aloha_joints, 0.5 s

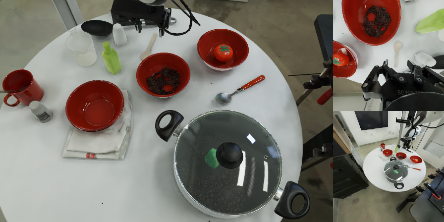R joints -16 69 -10 -66 11 133 75, 683 -286 72, -1 1 -100, 98 -21 -1, 70. Camera 580 302 667, 5 -46 -89, -100 -7 -2
[-0.279, 1.199, -0.169, -1.157, 0.196, 2.326, 1.314, 0.80]

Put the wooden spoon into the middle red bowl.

[-0.290, 1.348, -0.168, -0.991, 0.196, 2.314, 1.345, 0.80]
